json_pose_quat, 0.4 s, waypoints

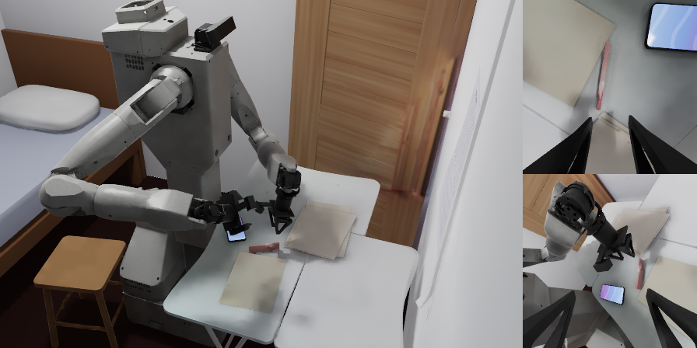R 351 -308 259, 27 83 -49, 53 -55 -64, 89. L 415 -159 89, -16 -18 -97, -59 81 -5, 45. Camera 860 -1506 1301, -29 77 -56, 94 35 0
{"right": {"position": [0.351, -0.308, 0.259], "rotation": [0.436, -0.843, -0.185, -0.253], "gripper": 0.089}, "left": {"position": [0.415, -0.159, 0.089], "rotation": [0.105, 0.305, -0.945, 0.061], "gripper": 0.045}}

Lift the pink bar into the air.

{"right": {"position": [0.350, -0.310, 0.259], "rotation": [0.438, -0.843, -0.182, -0.253]}, "left": {"position": [0.425, -0.180, 0.087], "rotation": [0.128, 0.223, -0.966, 0.029]}}
